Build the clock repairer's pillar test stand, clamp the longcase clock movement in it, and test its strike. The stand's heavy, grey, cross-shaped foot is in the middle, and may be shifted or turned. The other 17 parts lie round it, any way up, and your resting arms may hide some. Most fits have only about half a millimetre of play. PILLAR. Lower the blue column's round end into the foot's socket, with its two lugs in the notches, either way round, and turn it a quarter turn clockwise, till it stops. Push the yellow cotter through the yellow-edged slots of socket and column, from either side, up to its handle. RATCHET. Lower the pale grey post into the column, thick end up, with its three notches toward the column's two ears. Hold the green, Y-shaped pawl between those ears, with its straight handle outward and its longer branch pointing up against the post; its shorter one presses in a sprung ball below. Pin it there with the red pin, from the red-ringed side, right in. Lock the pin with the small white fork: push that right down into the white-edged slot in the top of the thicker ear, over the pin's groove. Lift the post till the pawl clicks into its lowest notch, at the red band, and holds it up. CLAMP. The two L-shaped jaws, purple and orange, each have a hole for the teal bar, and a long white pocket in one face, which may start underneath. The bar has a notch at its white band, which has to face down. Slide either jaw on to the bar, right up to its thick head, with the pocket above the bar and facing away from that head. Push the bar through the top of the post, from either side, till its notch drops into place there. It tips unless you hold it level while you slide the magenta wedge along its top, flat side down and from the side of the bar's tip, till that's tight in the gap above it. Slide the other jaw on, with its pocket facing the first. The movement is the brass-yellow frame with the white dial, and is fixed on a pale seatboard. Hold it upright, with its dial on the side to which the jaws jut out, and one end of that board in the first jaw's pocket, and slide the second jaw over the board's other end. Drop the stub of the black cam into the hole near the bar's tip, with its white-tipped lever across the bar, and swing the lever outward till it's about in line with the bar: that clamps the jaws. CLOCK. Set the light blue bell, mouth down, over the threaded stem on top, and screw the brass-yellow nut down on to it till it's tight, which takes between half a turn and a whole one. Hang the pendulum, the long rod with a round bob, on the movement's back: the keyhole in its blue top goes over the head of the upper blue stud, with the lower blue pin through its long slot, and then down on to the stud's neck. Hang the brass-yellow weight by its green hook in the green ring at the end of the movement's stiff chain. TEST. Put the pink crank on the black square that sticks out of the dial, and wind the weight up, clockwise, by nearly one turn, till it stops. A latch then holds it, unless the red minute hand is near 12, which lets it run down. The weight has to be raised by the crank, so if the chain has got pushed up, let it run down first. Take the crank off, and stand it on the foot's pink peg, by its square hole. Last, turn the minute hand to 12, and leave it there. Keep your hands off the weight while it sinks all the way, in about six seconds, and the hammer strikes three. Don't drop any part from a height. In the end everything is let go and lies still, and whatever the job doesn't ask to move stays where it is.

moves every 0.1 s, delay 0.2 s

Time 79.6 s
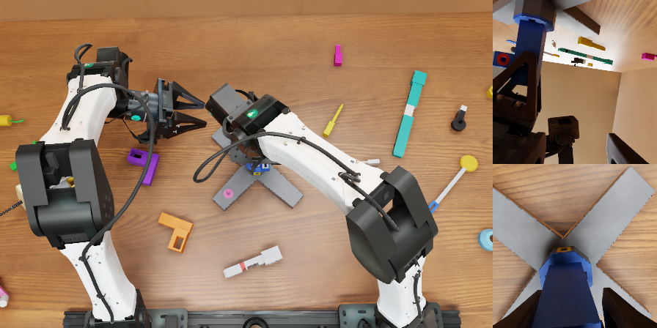C570 R507705331506597522600494496042 L479690345592539505489513598043

R522434515522509503500
R534446519525512501500
R547464520525515497500
R545475518520512495500
R540489516517510496500
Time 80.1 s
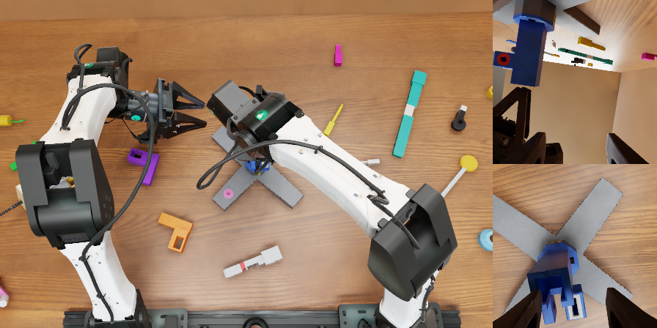C570 R511693331508594532599495487046 L479690345592539505489513598043

R537496517517509498500
R540500516517510498500
R540502516516510497500
R537505516515509497500
R536507516515509497500
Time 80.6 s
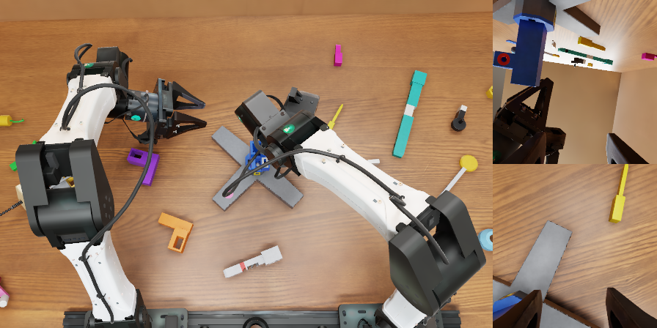C570 R526699337520586546595494469046 L479690345592539505489513598043

R528500512511506497500
R526502512511506496500
R523506516512505497500
R525513514510506496500
R525516511506506495500
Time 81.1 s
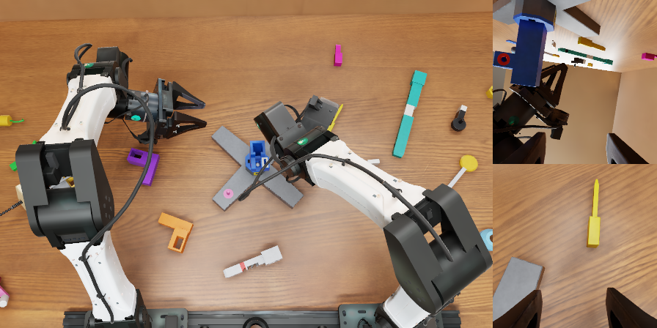C570 R535707342527578556590499457046 L479690345592539505489513598043

R518508507504503495500
R514503508504501496500
R512501510504500497500
R513503510503500497500
R513504508501500497500
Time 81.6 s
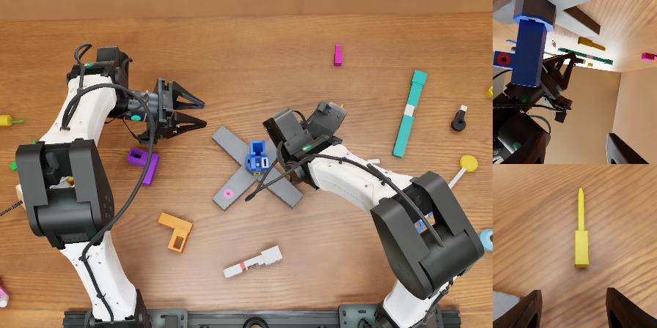C570 R541714346533574559587501451046 L479690345592539505489513598043

R511502507501499497500
R509500508502499497500
R509500507502498496500
R509500507502498496500
R509499506501498496500
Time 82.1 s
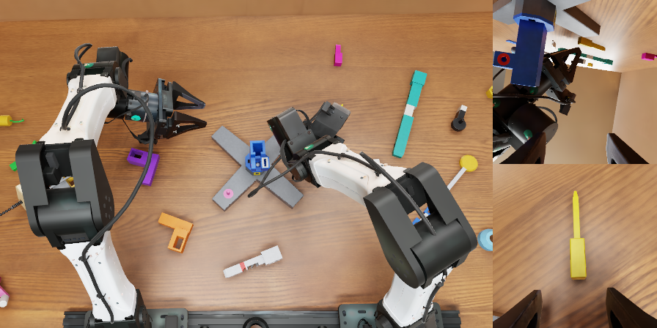C570 R543717348534573559586502448046 L479690345592539505489513598043

R508496505501498496500
R507494504501498497500
R506493504501498497500
R506493504501498497500
R506493504501497497500
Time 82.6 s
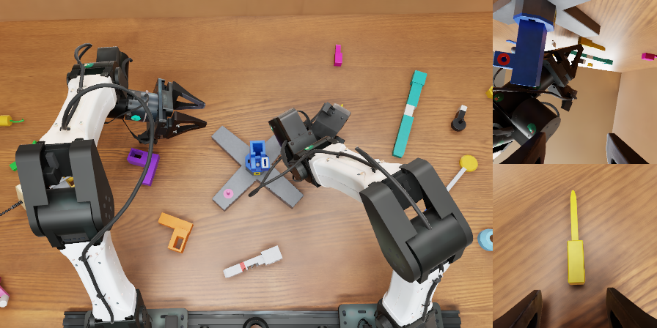C570 R544720349535572560585501448046 L479690345592539505489513598043

R505493503501498497500
R502494502
R500493502
R499494502
R499494502
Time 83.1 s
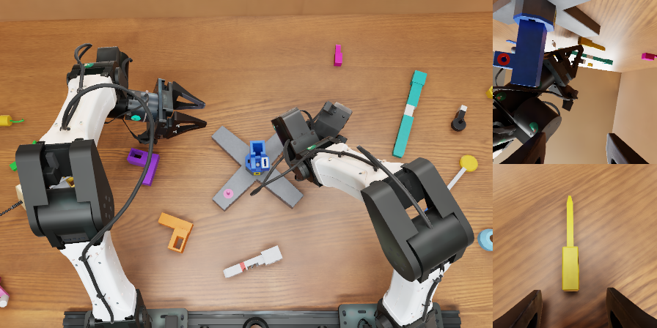C570 R545720349537571560586498449046 L479690345592539505489513598043

R499494502
R499494502
R499495502
R499496501
R499498501
